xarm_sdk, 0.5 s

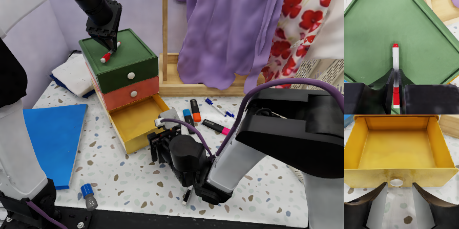R 253 74 51, 82 55 -17, 55 -83 0, 44. L 434 221 242, 54 -10 -84, -19 -98 0, 8. Camera -111 8 568, 66 4 -75, 8 -100 2
right.set_servo_cartesian([252.6, 74.4, 51.4, 178.7, -80.3, 34.9])
right.set_gripper_position(427)
left.set_servo_cartesian([434.4, 221.4, 241.7, -179.8, -33.2, -11.2])
left.set_gripper_position(82)

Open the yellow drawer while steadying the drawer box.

right.set_servo_cartesian([248.1, 75.6, 53.3, 179.7, -79.9, 34.3])
right.set_gripper_position(433)
left.set_servo_cartesian([431.3, 222.3, 234.9, -179.6, -31.6, -11.5])
left.set_gripper_position(0)
